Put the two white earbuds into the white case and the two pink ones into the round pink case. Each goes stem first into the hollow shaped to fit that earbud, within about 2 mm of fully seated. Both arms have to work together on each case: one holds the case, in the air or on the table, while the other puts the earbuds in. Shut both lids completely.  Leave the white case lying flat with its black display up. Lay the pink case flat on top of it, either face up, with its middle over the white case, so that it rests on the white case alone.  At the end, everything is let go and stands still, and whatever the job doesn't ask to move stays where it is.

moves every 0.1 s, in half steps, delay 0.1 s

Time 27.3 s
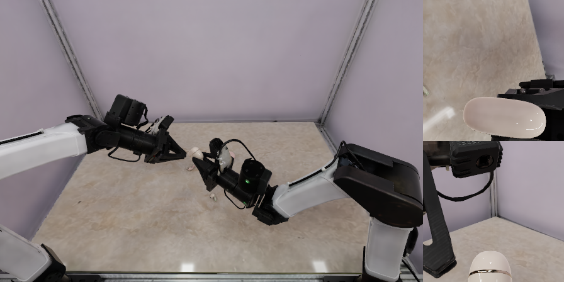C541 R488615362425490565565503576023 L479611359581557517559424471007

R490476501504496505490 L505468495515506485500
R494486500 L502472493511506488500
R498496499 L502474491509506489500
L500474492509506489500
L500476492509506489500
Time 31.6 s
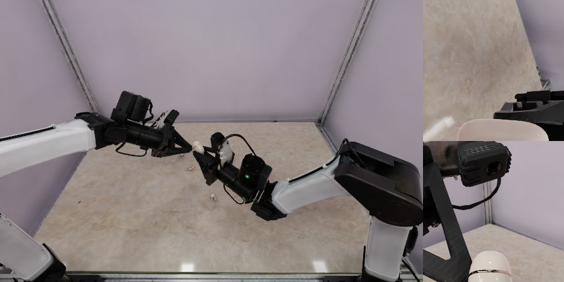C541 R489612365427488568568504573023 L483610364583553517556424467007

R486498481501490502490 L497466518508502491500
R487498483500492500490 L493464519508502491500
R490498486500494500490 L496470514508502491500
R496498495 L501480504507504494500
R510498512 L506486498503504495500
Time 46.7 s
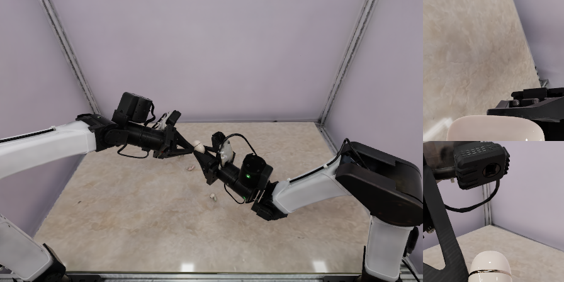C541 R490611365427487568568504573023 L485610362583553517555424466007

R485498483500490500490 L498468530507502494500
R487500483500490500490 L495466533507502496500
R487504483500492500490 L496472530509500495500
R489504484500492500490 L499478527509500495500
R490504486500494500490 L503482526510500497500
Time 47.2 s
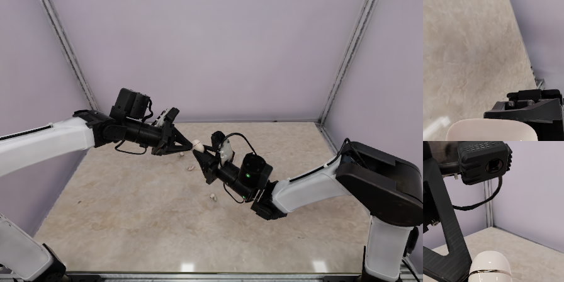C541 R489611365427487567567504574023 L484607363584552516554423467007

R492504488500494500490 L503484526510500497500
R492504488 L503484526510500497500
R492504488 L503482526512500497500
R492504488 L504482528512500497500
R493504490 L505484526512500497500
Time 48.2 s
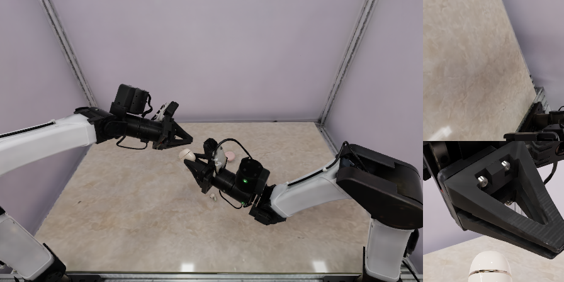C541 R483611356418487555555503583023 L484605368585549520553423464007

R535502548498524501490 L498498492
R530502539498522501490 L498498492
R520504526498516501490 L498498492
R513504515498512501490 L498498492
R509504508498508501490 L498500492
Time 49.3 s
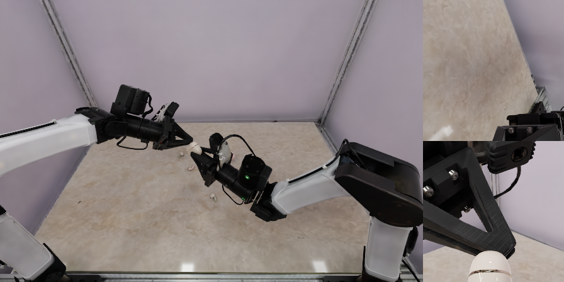C541 R487611363425486564564504576023 L484606368584550519553423464007

L499498496
L499498496
L501498498
hold
hold
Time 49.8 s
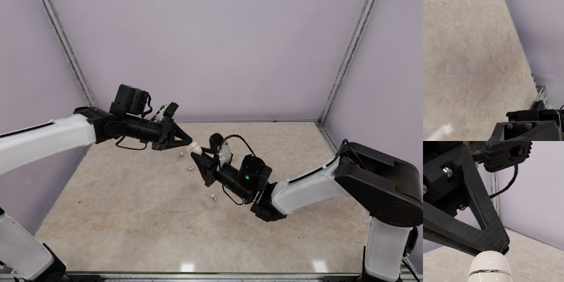C541 R488611363425487564565504576023 L483605367584550519554423465007

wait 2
R499500498 L486492496
R504500499 L473484491
L474484491
R502498499 L479498479
R499494498 L487518477
R498492499 L490534474
R498492499 L493534477
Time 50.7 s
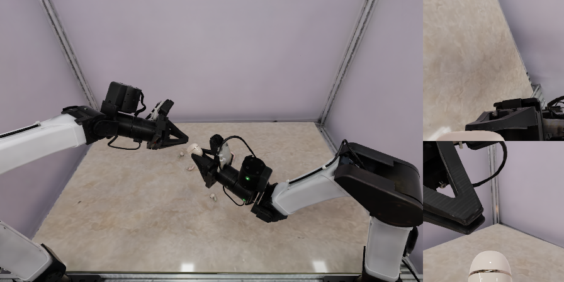C541 R488612363425488565565504576023 L480602363585549519553423464007

R498492499 L498526484
R498492499 L502518487
R496492499 L503516489
R496492499 L501518489
R496492499 L500518494
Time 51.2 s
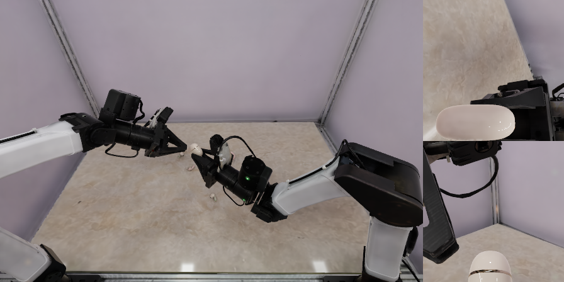C541 R488612363425488565565504576023 L480605359585550517553423463007

R496492499 L500516500
R496492501 L500512506
R498492501 L499512511
R498492501 L499512511
R498492501 L499514511
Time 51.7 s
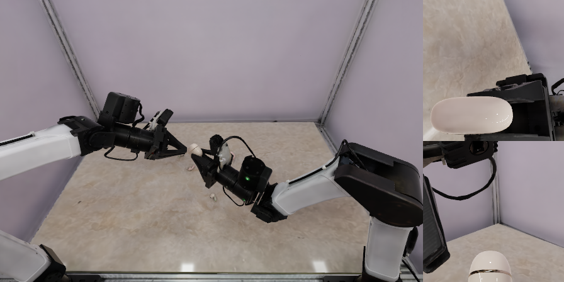C541 R488612363425488564564504576023 L480605358585549517552423462007

R499492502 L498512509
R499494502 L498508507
R498496501 L499506504
L499504504
L501504502
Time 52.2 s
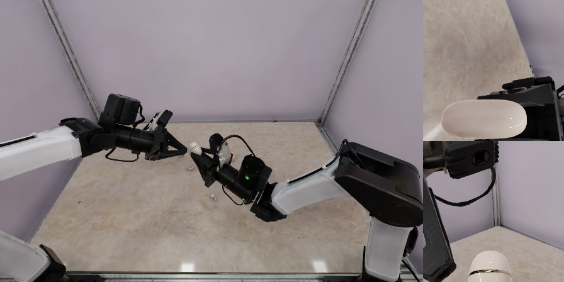C541 R487611363425487564564504576023 L480606359585549519553423464007

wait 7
L505504505
L513508509
L518508513
L525508516
L528502517
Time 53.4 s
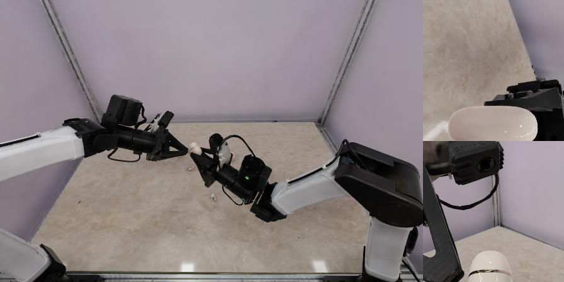C541 R487611363425487564564504576023 L481609359584551519554423465007

L532492518
L526480520506502498500
L521472521507500496500
R497500497 L516470520507500496500
R493500491501494498490 L514470519507500496500
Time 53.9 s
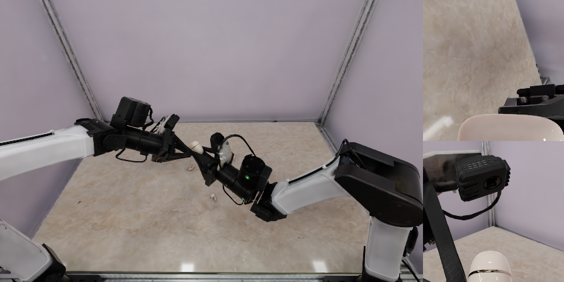C541 R488611364427487567567505574023 L483612361583553517555423467007

R493500491501494498490 L513466523507500496500
R493500491501494498490 L515464529509500495500
R493500490499492498490 L516464535509500495500
R490500488499492498490 L519462536510500493500
R490500486499492498490 L520464534510502493500
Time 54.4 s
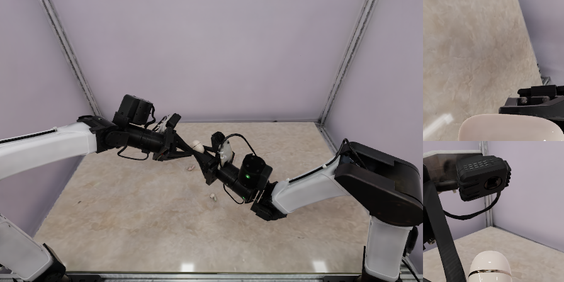C541 R489611365428487568568505573023 L484612362582554516556424468007

R487500483501492498490 L513460530512502492500
R486500479501490498490 L506456527514502492500
R483500478501490498490 L502452529514502492500
R483502478499490498490 L496448530514502492500
R486502479499490498490 L498450530516500491500
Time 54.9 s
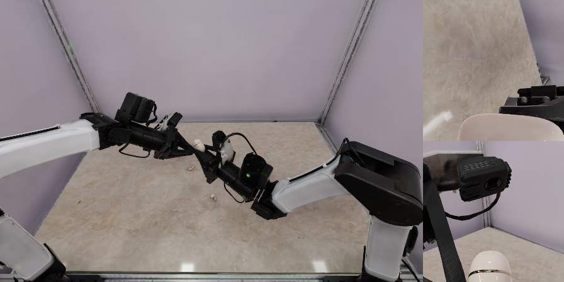C541 R490611366428486568568505573023 L485611363582555514556423469007

R486504481499490498490 L501454531516500491500
R489504482499492498490 L504458530519500493500
R489504484499492498490 L505458532519498493500
R489504484499492498490 L505458532519498493500
R491504484499492498490 L505456532521498492500
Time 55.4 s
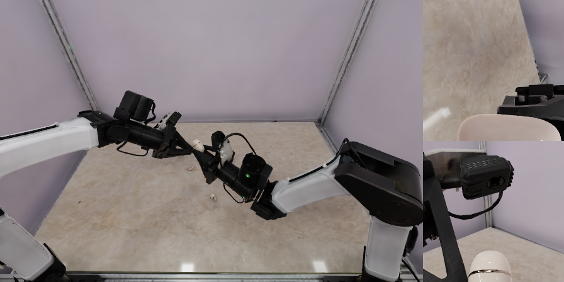C541 R489611365427486567568505574023 L484611362583555513556423470007

R491504484499492498490 L505456532521498492500
R491504484499492498490 L505456532521498492500
R491504484499492498490 L501464525517498493500
R491504484499492498490 L498472515511498495500
R491504484499492498490 L494480508507500496500
R491504484499492498490 L492488500506500498500
R492502486500492500490 L482486495504500499500
R492500488500494500490 L474486489504500499500
R495502483507498496490 L463480486498498499540
R499508482510504491490 L452474486491494498540
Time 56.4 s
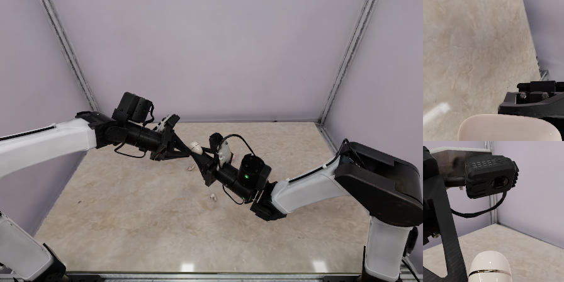C541 R487612363424488564564504576023 L481612360582557511557423473019

R504518476519512480490 L452476485480490497540
R508532471526520468490 L459474480472488496527
R512542470534526459490 L462484476462484496522
R521544477537532456490 L465496471452482499509
R541540511540544457490 L465500458444482499500
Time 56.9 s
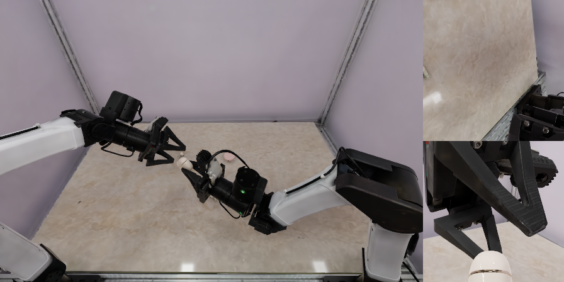C541 R480614349418490556557486581023 L474611359580559510560421488071

R552538535540554457490 L465498452442482500500
R553538541540556457490 L467496451440482500500
R549538542539556456490 L469496451439482499500
R550542544539556454490 L472496452437482499500
R549546548538556452490 L474494453437482499500
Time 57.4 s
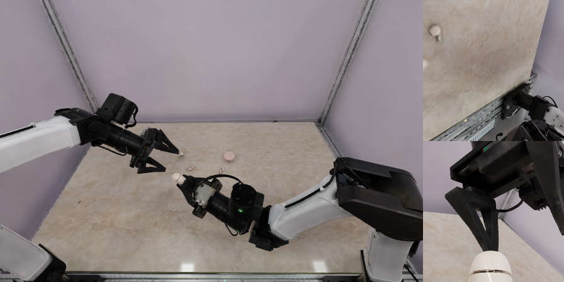C541 R479617341419493558555455571023 L469614355578563503561424519071

R548546551538558452490 L479492454438482501500
R544544552538556452490 L483492455438482501500
R540540553538556450490 L489490460438482501500
R537530556538556452490 L492488465438482501500
R533522557539556454490 L497490468437482503500
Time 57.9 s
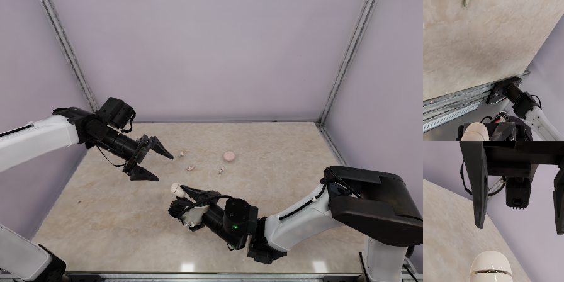C541 R478622337423497564546428551023 L465616350576565493559436549071

R529522556539556454490 L499494469435482504500
R525528553538556450490 L501498466433484507500
R524532549538558450490 L503498466434484508500
R521534544537558448490 L504500463436486510500
R520538540537558448490 L506504461436486510500
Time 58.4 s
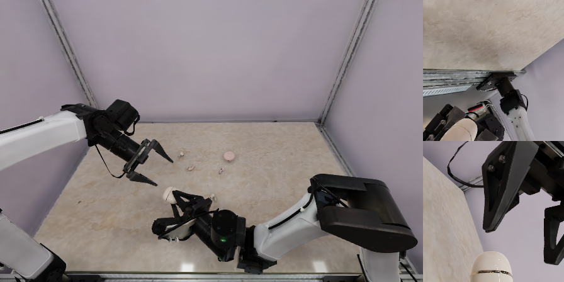C541 R473623333429497571531409527023 L465618347573565481556458572071

R516542533535558448490 L504508457439488511500
R512546528535560448490 L506512455441490511500
R522538535526556459490 L505514453449492510500
R536530546518552470490 L505514453455496509500
R550518560510548483490 L503516451460498507500
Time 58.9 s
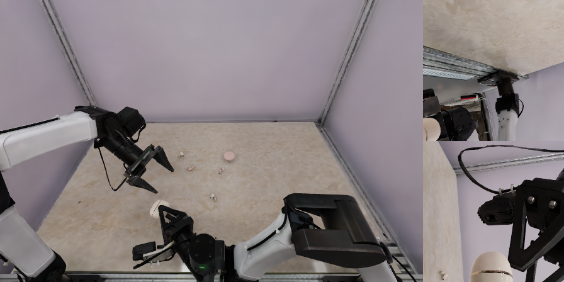C541 R465629326435497576509401504023 L465623344570565470552483584071

R553510570506546490490 L498524451462498507500
R551512569502542493490 L502528448464498506500
R550514565501540496490 L507526450470500504500
R548514565499538496490 L517518456475500501500
R547514564499538496490 L523512464480500497500
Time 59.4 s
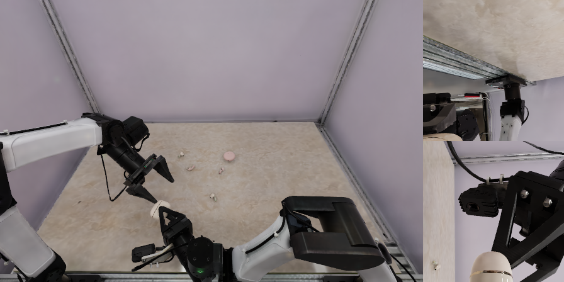C541 R466630326439497579504400500023 L465629339567565464551496586071

R544506558500534500490 L525510464482500497500
R540496553501530502490 L522504467482502497500
R533488543500526506490 L521502465482502497500
R525480528500518508490 L520500461483504499500
R513480511499512511490 L518504462483504499500
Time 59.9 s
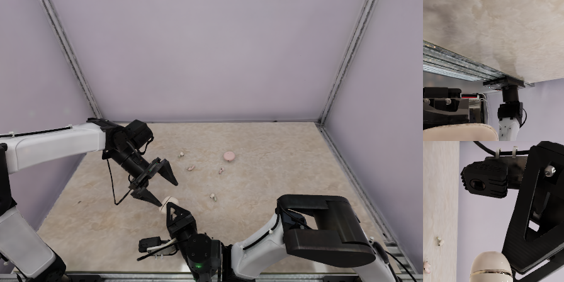C541 R470633332448500585499400499023 L468631338568564465550495586071

R506480500499506511490 L516508460481502499500
R501480498499502511490 L514510454480504502500
R499480496499500511490 L509510452480504502500
R495478495499496513490 L507508450480506504500
R493476496499496513490 L503506451480506504500
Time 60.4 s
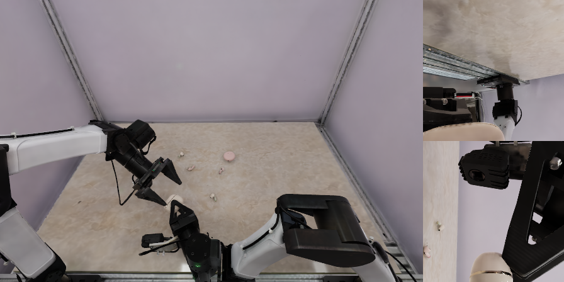C541 R473634334454500589497400499023 L470631340570563467548493587071

R492476494499494513490 L502506449478508504500
R490476494499494513490 L502506449478508504500
R490476494499494513490 L502506449478508504500
R490476494499494513490 L502506449478508504500
R490476494499494513490 L502506449478508504500
R490476494499494513490 L491498455479508506500
R490476494499494513490 L480490460479508506500
R490476494499494513490 L472480466479508506500
R490476494499494513490 L463472473478508504500
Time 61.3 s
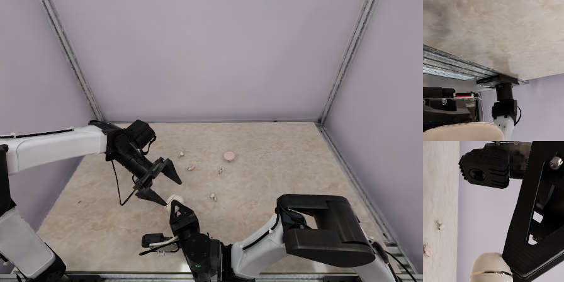C541 R473633334453500588498400499023 L470631339570563466549493587071

R493480496501496510490 L466476474480506504500
R497490497500496506490 L475484472480506504500
L485492471482506503500
R501510496498498494490 L493490477485506500500
R500514494499498490490 L495490481487504499500
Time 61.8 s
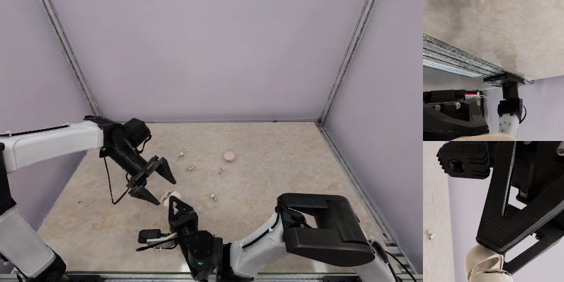C541 R472629334453495588507400499023 L466629338568564463550497587071

R500516494499498490490 L498488484487504499500
R501516496499498490490 L498488486489502499500
R501516498499498490490 L501488489491502498500
R501516498499498490490 L500490492493500498500
R501514498500498492490 L500494494
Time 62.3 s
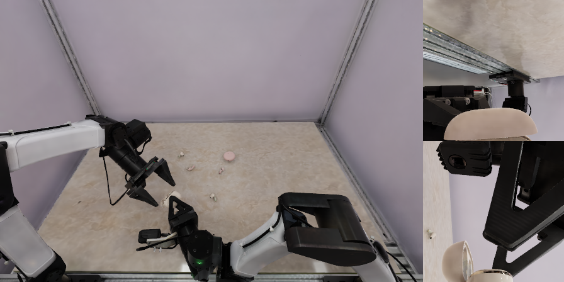C541 R472629334453497588505400499023 L466628336567562459551501586071

R501512498
R502508499
R502504499
hold
hold
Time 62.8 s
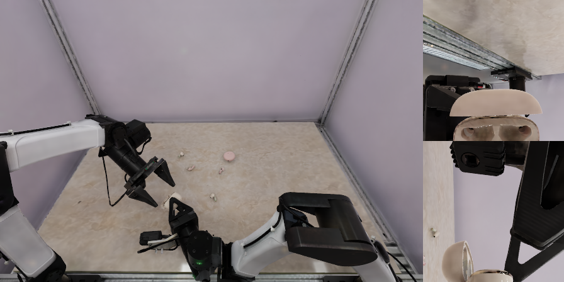C541 R472631334452498588502400499023 L466627336567561458551502586071

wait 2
L508508498
L515514494501500498500
L519518493
L520522488
L520520488
L518520489499498496500
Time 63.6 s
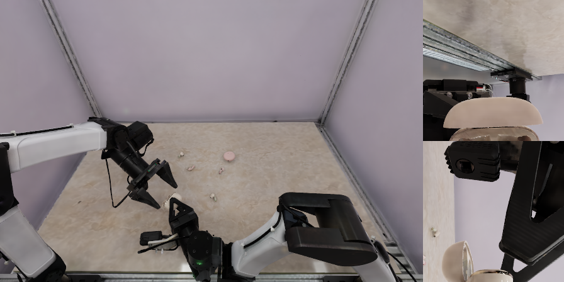C541 R472631334452498588502400499023 L468629335567561458552501585071

L516518489
L516518489
L514512492
L510506493
L507504494
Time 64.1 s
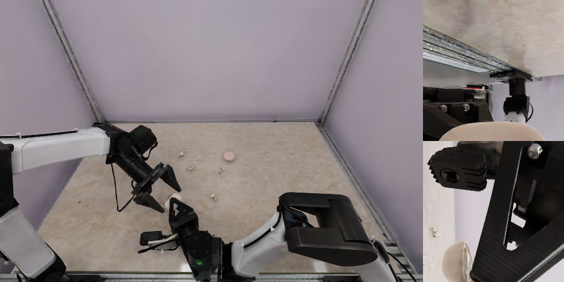C541 R472631334452498588502400499023 L470632334568560459552500586071

L505502495
L502502493
L502504491
L502502491
L501500496
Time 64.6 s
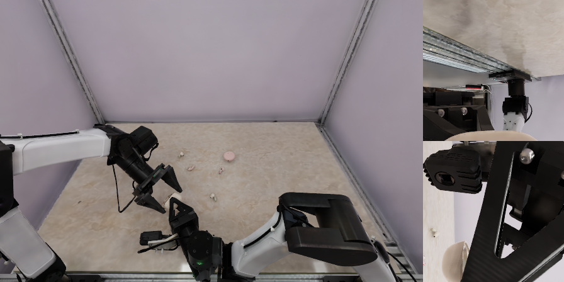C541 R472631334452498588503400499023 L471633333568560458551501586071

L501494498
L500494500
L500494500
hold
hold
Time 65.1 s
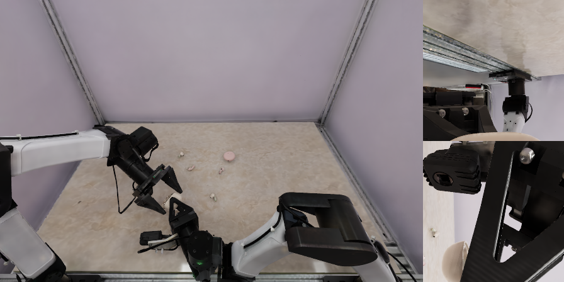C541 R472631334452498588503400499023 L471633333569560459551501586071

L500500500500502500460
L500500500500502500460
L498500501500502500460
L500500500498500501460
L500500500498500501460
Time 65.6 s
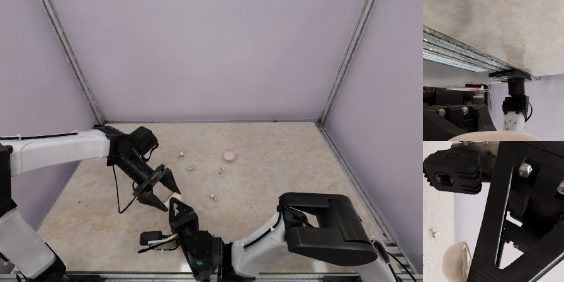C541 R472631334452498588503400499023 L471633333569560459551500586054

L500500500498500501460
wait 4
R500500500500500500516
R500500500500500500516
R500500500500500500515
hold
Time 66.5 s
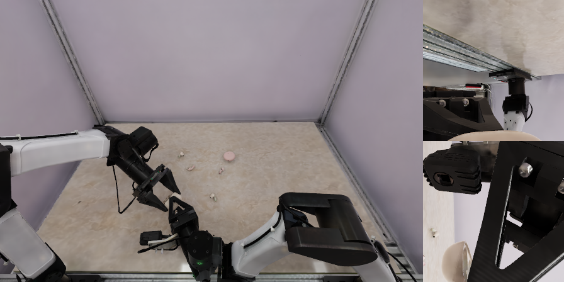C541 R472631334452498588503400499037 L471632333569560459551501586054

hold
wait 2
R513502473
R529502448 L499502502502500499490
R539502441496496507500 L500500506510504497490
R540494443492494515500 L499498513517506495490
